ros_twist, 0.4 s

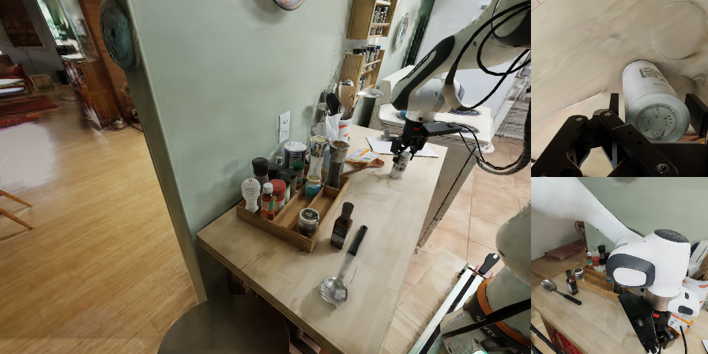R 421 -423 83, 0 0 -100, 34 94 0, 65. Camera 105 481 533, 67 -48 -57, -58 -81 0

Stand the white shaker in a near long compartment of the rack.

twist: {linear: {x: -0.001, y: 0.000, z: 0.039}, angular: {x: 0.00, y: 0.00, z: 0.00}}
gripper: {position: 0.011}
